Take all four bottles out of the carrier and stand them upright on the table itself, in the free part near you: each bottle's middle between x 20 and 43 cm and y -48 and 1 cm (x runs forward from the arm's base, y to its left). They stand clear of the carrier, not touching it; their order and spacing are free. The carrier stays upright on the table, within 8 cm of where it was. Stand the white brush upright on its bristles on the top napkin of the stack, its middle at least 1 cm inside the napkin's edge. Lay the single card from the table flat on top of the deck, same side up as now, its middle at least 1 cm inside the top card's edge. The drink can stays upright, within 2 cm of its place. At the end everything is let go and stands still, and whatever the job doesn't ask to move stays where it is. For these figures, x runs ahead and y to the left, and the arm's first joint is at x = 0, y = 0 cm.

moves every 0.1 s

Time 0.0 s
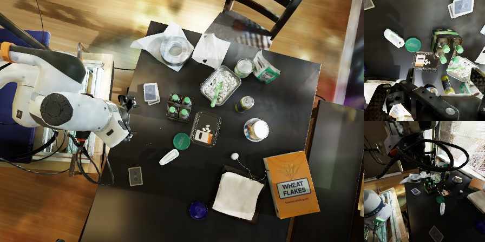C582 R465701275530595507509490599089e330628303

R504510493499497500468
R507519485499494501468
R514537470498489502471
R521552458497485503481
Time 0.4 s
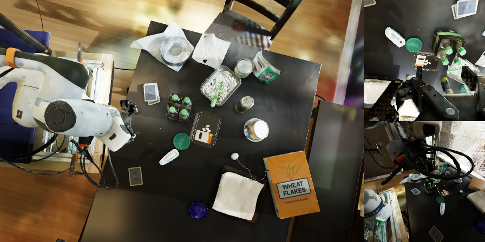C582 R467706272530595508504490599061e334626301

R526564450496482504491
R529570447495480506500
R529572446494479506500
R531571444493479507500
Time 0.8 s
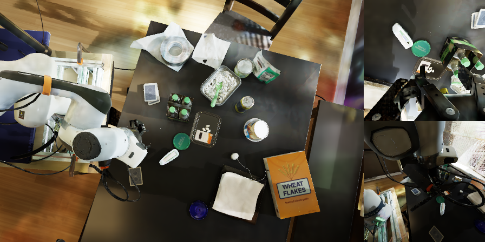C582 R472725259527596511485493599056e354617292

R531572445493479506500
R530574448493480506500
R528578451493480506500
R525581453492480506500
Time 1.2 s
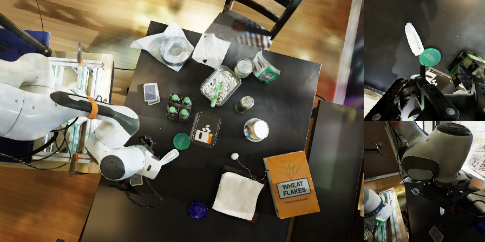C582 R478746249522596514466494594056e383613286

R522584458490479506500
R519587462489479507500
R514578471490483506500
R511569478493487505500
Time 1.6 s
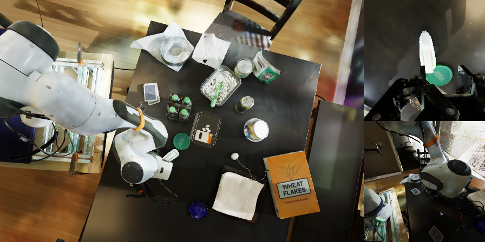C582 R482768242515598511450498586056e415620291

R508545483496492503500
R507524485498496501500
R508508487
R509500490
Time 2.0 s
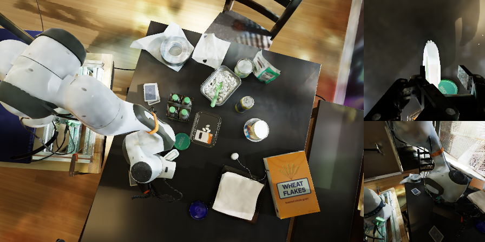C582 R482778240511599509446498584056e426626292

R508498493
R507499494
R505500495
R503500497
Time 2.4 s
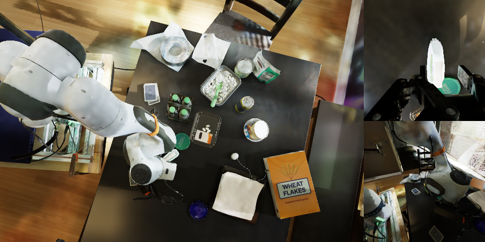C582 R484777238513599509445500584056e426626291

hold
hold
R500502501
hold
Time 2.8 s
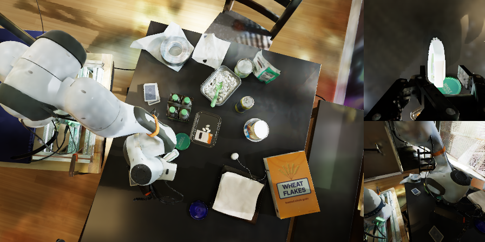C582 R484777238513599509445500584056e426626291

hold
hold
hold
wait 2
R504506499499498499494
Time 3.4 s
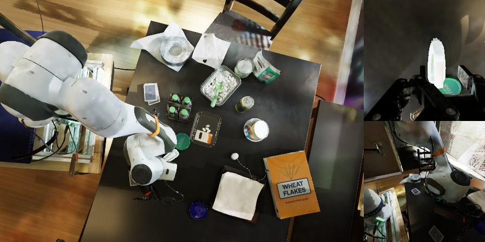C582 R484777238513599509445500584056e427627291

R508512497498496497494
R509520497498496498500
R507526497498496499500
R505526497498497500500
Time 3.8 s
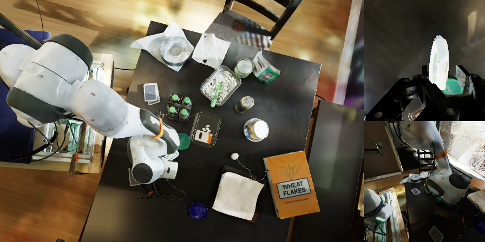C582 R486782239515598509442501581050e430630290

R504524497
R503518497
R502512497
R499506498500500501460
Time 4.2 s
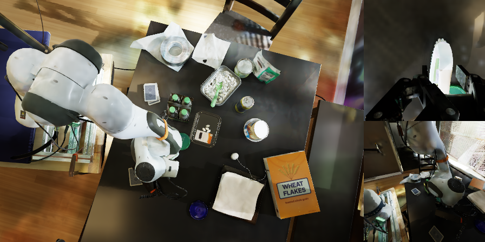C582 R486788240514599509441501581049e434633288

R497502499500500502460
R497499499500500502460
R498498499500500501463
R498498499500500501472
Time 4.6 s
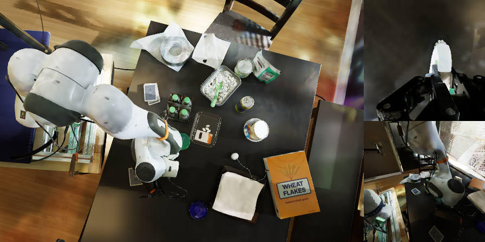C582 R486789239514599509441501581019e435634288

R498498499500500501481
R498498499500500501482
R498498499500500501482
R498498499
R498498500
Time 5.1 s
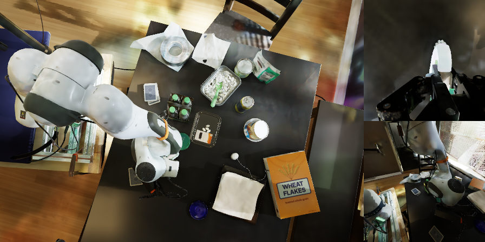C582 R486789239513599509440501580018e435634288

R498498500
R498498500
R499498500
R499498501
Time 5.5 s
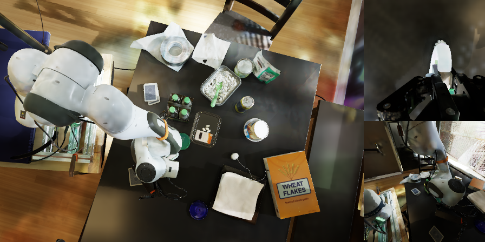C582 R486788239513599508441501581018e435634288

R500499503
R500499503
R500499503
R500499502
R500499502
R500498502
R500498502
R500499502
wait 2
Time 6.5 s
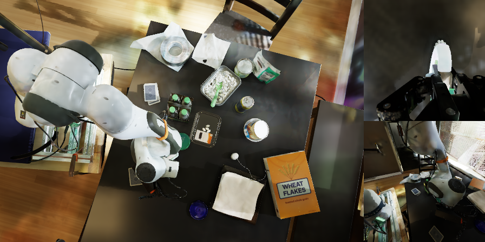C582 R486788239513599509441500581018e434634288

hold
hold
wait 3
R500490499
R500479499
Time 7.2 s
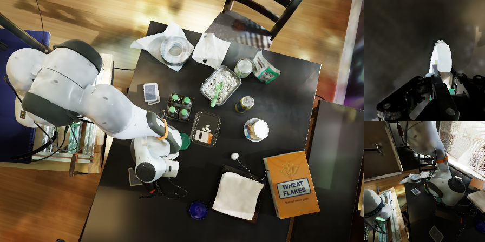C582 R486787239513599509441500581018e433632289

R501458498500506500490
R502439499500511500490
R509425498501517500490
R515418498502521499490
